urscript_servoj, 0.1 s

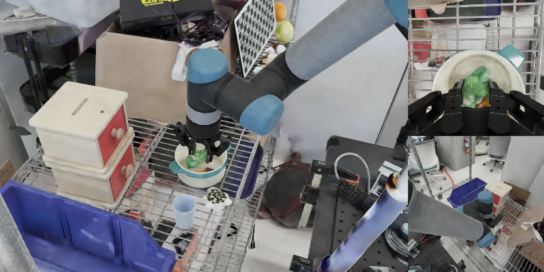R joints -197 -53 106 -151 -96 70, 627 -82 49, 11 -15 -98, -99 -6 -10, 31. Camera 370 570 741, 27 -69 -67, -93 -36 0
servoj([-3.4419, -0.9334, 1.8574, -2.6438, -1.6804, 1.2131])
rq_move(163)

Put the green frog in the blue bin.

servoj([-3.4072, -1.0496, 1.8284, -2.4883, -1.6791, 1.2551])
rq_move(255)
